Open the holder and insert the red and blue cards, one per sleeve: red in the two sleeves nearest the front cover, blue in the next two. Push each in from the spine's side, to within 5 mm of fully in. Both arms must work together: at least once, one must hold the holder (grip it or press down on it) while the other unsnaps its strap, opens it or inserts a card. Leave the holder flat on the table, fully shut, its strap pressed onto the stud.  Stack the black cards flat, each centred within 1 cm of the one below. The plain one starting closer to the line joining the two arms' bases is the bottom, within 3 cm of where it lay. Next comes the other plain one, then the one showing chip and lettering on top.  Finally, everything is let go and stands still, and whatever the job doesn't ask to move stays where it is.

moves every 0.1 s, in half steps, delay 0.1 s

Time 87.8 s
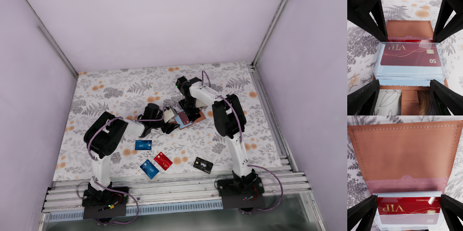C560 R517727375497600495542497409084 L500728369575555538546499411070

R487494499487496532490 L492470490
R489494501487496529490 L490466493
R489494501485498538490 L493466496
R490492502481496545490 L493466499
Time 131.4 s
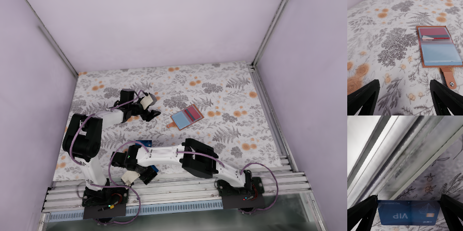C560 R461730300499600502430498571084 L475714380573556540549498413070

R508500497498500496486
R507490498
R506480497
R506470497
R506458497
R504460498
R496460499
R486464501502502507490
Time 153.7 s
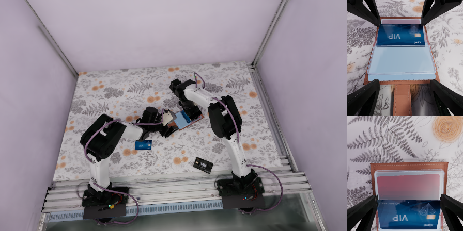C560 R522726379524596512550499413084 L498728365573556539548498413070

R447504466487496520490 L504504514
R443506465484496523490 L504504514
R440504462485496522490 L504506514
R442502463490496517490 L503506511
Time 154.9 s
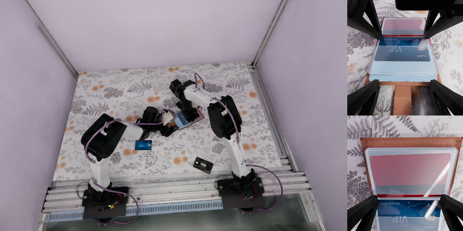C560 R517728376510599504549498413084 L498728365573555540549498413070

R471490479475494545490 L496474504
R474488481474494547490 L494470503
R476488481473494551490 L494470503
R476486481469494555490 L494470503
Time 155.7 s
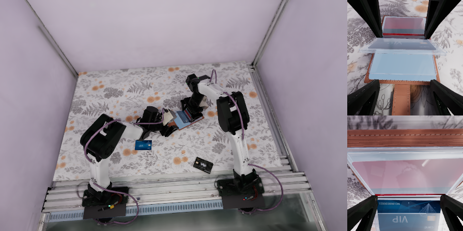C560 R516728375472595483548499412084 L498728365572557540550497413070

R481486488492492515490 L499470504
R484486488496494507490 L500476506506500497500
R488486489496494504490 L502488504
R490486491497496503490
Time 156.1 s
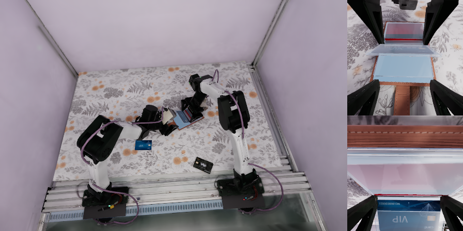C560 R515728375462590478549500413084 L498725365572556541550498414070

R491486492
R492486490
R492486490
R492486490
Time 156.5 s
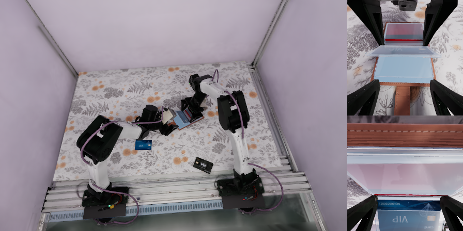C560 R515728375462590477550499413084 L498724365572556541550498414070

R493488493
R496488496
R497490500
R500490508
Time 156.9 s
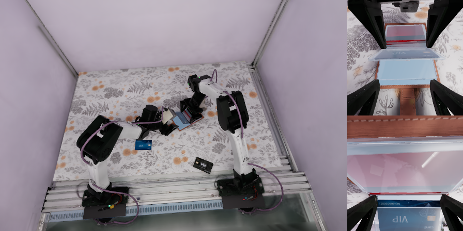C560 R514728372463589474552497414084 L498724365572556541550498414070

R504492514506502503490
R504492514506502503490 L501504499
R504492514506502503490 L500504497
R504492514506502503490 L500506497
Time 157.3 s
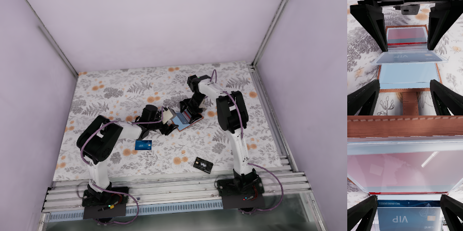C560 R513728372462589474552497415084 L498724366572555541550499414070

R501492511 L499506499
R499492510 L500506497
R499492510 L500506497
R499494510 L500506497
R500494508 L500506497
R502494507 L500506497
R500494506
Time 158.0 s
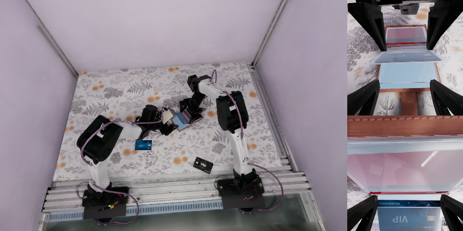C560 R513728372462589474552498415084 L498724366572555541550499414070

R502494504
R503494503
R501494501
R501494501
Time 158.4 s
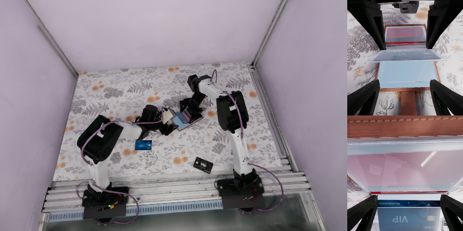C560 R513727373461589475552498414084 L498724366572556541550498414070

R500496500
hold
hold
hold
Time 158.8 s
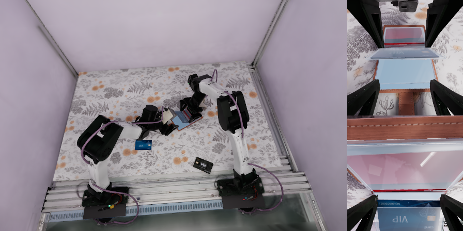C560 R513727374461589476552500414084 L498724366572556541550498414070

hold
L510500507
L519500512500496500500
L525500517
L528492523
L522488523503494500500
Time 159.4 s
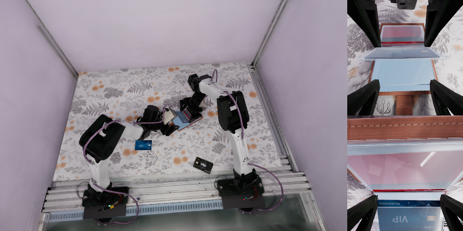C560 R513727374461589476552500414084 L500726366573556540550497413070

L508488521504492501500
L498492514501492501500
L501494514500492503500
L506492517501494501500
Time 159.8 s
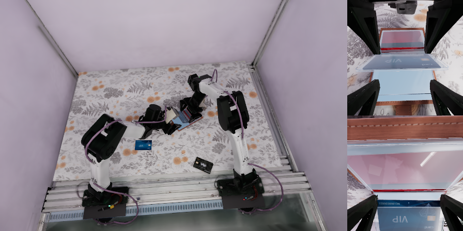C560 R513727374461589476552500414084 L502725367573555540550498413070

L512492519501494501500
L514492521501494501500
L509496517500494503500
L503498511500494503500
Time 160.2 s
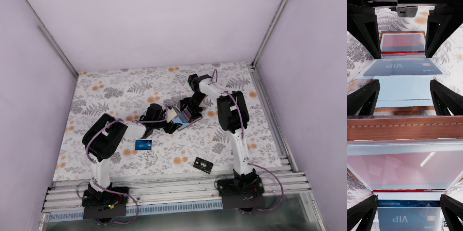C560 R513727374461589476552500414084 L503724368573555541550498413070

L501498511499494504500
L499498510499494504500
L499498510499494504500
L499500507500494503500
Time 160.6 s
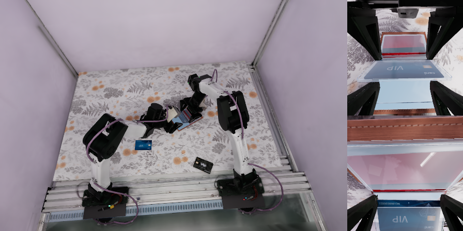C560 R513727374461589476552500414084 L504724369573555542551499414070

L499502504
hold
hold
hold
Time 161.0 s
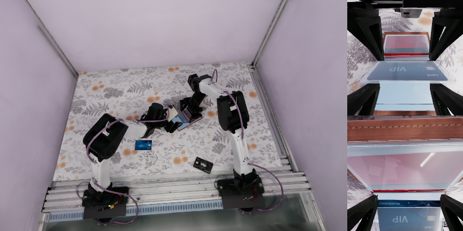C560 R513727374461589476552500414084 L504724369571556543553499415070

hold
hold
R501500499500500500514 L501498501
R501500499500500500510 L501496501
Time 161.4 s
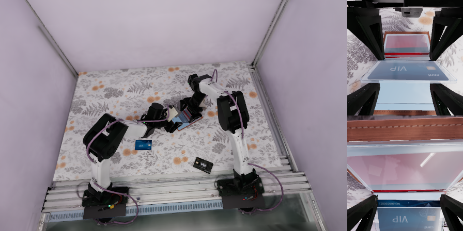C560 R513727374461589476552500414084 L503724370571556543553499415070

R500500500500500500508 L504496501
L504496501
R501496501 L504496501
R504490504
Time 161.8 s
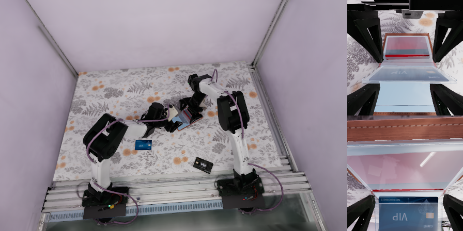C560 R513727373461589476552499414092 L504724370571555544553499415070

R513468509
R521448516
R542432525506488503500
R562426524510478504500
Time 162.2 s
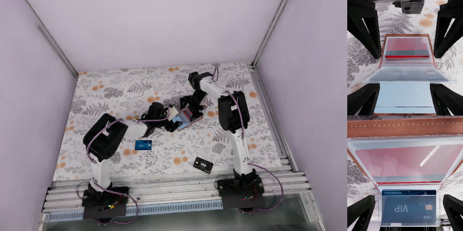C560 R514722375461589476552500414092 L504723370571555544553499415070

R593430522520450505500 L503500500
R614440517529428507500 L506498503
R618454486536406508500 L516490509
R613470456540394509500 L526486516
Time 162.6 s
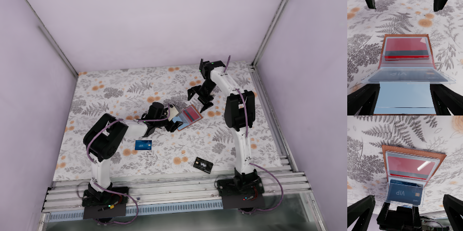C560 R528711381462590480566512426092 L505723370571555543553499415070

R597484407541384508500 L536482522
R583492381544380511500 L539482525
R567500385547378510500 L539490525
R558508409553378513500 L537496525
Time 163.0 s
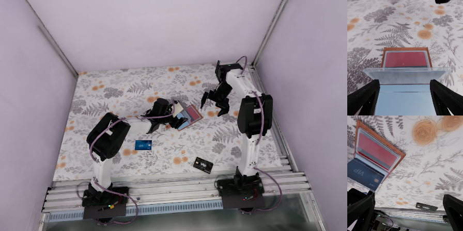C560 R544706365468592477592524469092 L511719374572554544552500414070

R542518454552380512500 L534506522494498503500
R530524482547380510500 L531512523494498503500
R506526503543378509500 L516516512496498504500
R492530506539378508500 L502514504
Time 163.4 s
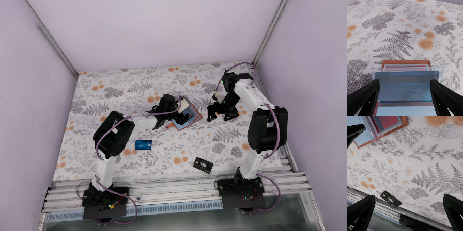C560 R550704355474595482591530527092 L518718378572554543552499414070

R453532495537378507500 L465510479
R416530483537376507500 L437502465
R378532470536376505500 L404498451
R363534470533380505500 L390466454506500497500
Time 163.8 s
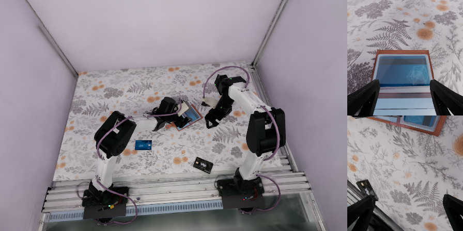C560 R543706352480597485560525576092 L514725373569560540552497415070

R357538470531384504500 L381430494515500489500
R358542471530386503500 L375430516515502489500
R357546470526388502500 L376438533514506491500
R356550472523388499500 L374448534511510494500
